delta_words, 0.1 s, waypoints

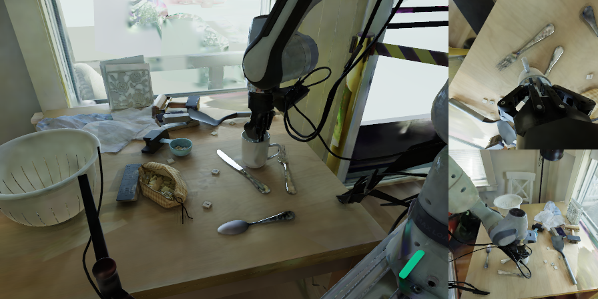R 100 480 777, 0 100 -1, -57 -1 -82, 17. Camera 558, 0 54 84, 100 0 0

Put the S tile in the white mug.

R left 4 down 3 away 6 cw 1 close 17
